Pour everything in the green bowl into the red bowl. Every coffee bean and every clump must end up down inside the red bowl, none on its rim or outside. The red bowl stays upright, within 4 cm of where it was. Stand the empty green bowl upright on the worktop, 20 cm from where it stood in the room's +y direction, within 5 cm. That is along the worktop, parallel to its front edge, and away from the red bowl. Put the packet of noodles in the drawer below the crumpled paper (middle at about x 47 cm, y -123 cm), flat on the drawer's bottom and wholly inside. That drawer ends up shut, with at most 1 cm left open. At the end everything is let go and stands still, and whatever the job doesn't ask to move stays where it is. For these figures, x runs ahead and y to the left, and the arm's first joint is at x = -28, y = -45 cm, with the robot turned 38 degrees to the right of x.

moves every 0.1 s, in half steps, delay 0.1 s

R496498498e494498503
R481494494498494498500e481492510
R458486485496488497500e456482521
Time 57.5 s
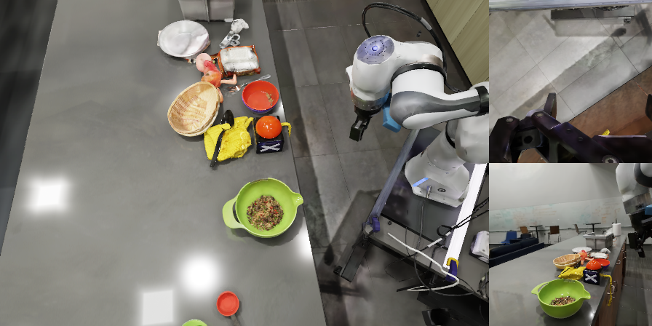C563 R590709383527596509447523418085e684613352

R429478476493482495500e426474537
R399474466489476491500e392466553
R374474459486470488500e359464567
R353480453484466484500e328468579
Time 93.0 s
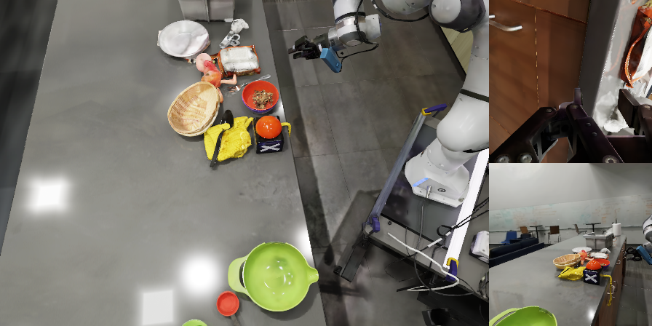C563 R549755505420556521441421486038e635632425

R483552611504518520500
R485552613504518520500
R485554613504518518500
R487552606506516517500
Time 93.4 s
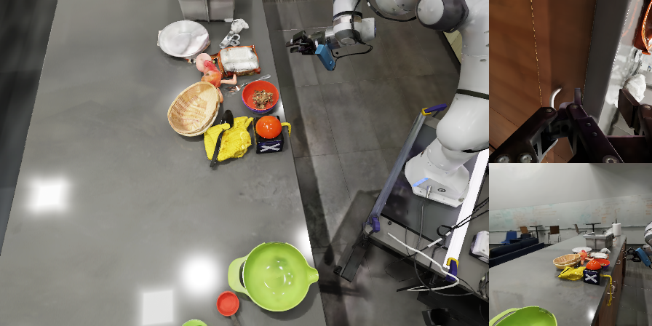C563 R548760521418549529447416492038e633642433

R488544584506512513500
R489542574506510513500
R492536565505510511500
R493534561505510511500
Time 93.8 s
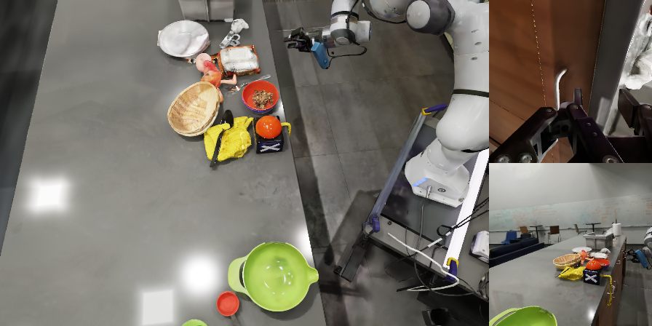C563 R547763530417544534451413494038e633649438

R495532555505508509500
R496530549505506507500
R497528543505506507500
R497526539503506508500
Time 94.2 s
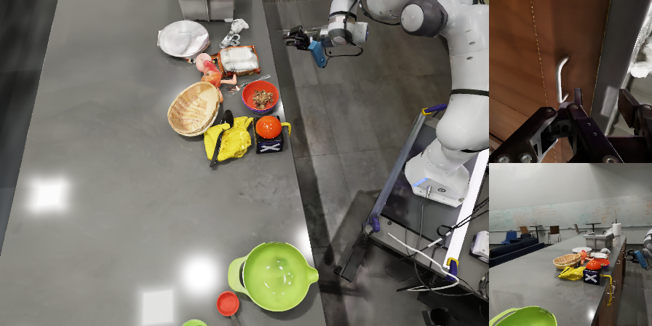C563 R546765536417542537453412495038e632654440

R498526534503506508500
R498526532503506508500
R500526532503506508500
R501524526503504506500
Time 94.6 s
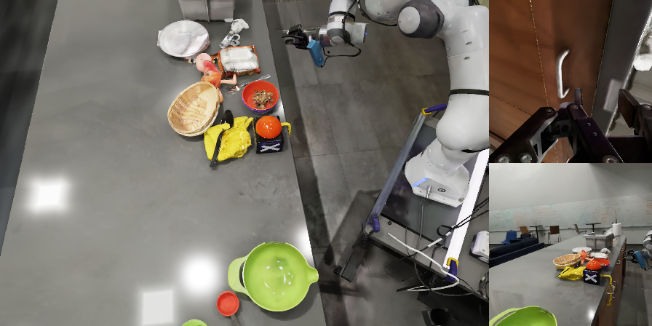C563 R546766540417540540455411496038e632657442

R500522520502502504500
R502520516
R501518512
R501518512
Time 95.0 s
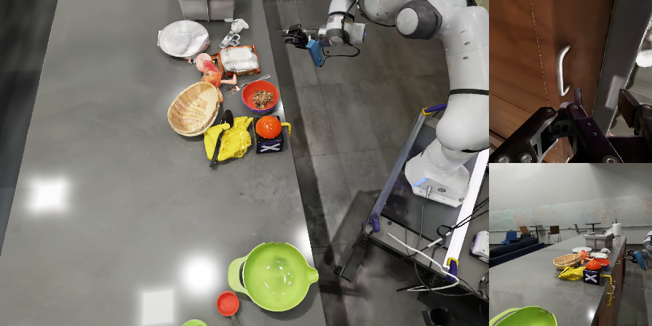C563 R546766541417539540455411496038e631658442

R503520510
R503518510
R501514508
R501506506
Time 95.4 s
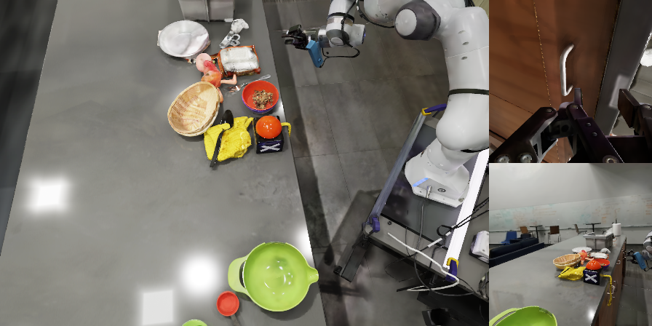C563 R546768542417539540456410496038e631660443

hold
R498496500
R498494498
R500496496
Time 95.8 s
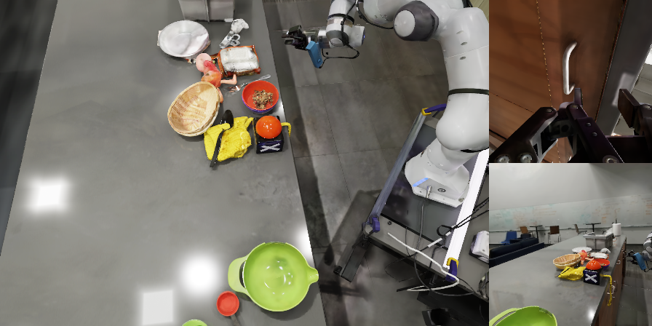C563 R546769543417538541457410495038e631661444

R499498494
R499498494
R499498494
R499498494
R500498496
R502498496
R502498496
R502498496
R493512505
R484524514500502500500
R471542526
R458560539
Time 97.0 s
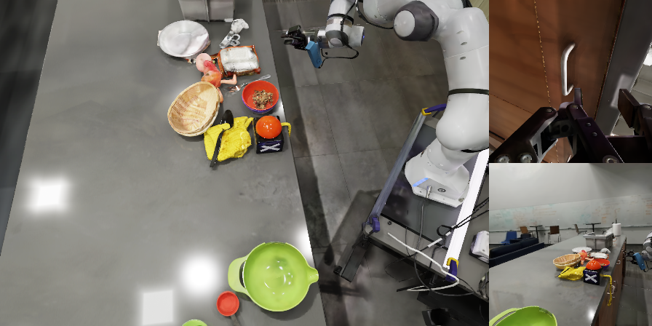C563 R545769542417538541457410495038e631662444

R452576550500504502500
R449586559
R462572551
R464564551
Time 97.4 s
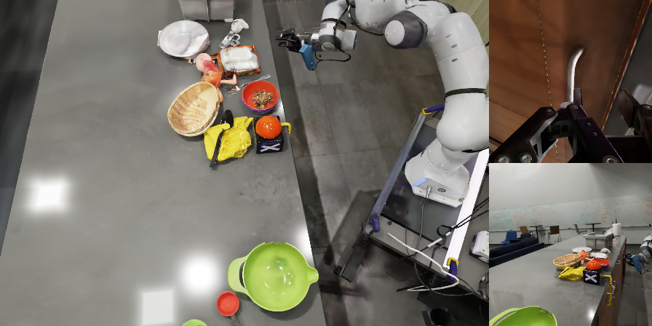C563 R539776546416536541459409494038e628671445

R466554548
R465546547
R471540540
R472536534
